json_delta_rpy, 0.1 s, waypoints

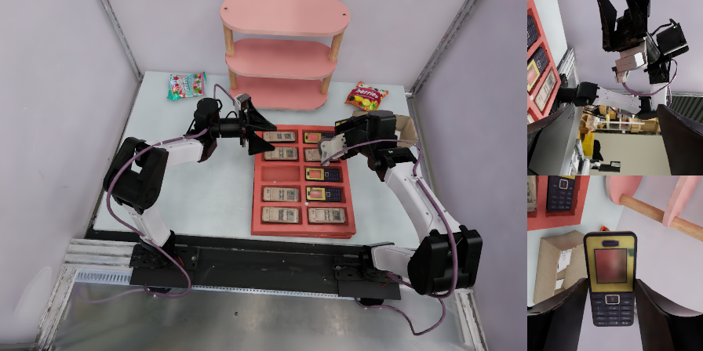R 373 -236 219, 74 32 -59, 50 32 80, 49. L 308 8 238, 12 -99 -2, 5 -2 100, 86. Camera -199 10 946, 47 1 -88, 6 -100 2

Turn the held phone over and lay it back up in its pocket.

{"right": {"position": {"x": -14.4, "y": 32.2, "z": 24.5}, "rotation": {"roll": 9.7, "pitch": -12.3, "yaw": 10.0}, "grip": 0.06}, "left": {"position": {"x": 30.5, "y": -39.5, "z": 12.1}, "rotation": {"roll": -0.8, "pitch": -1.1, "yaw": 4.2}}}
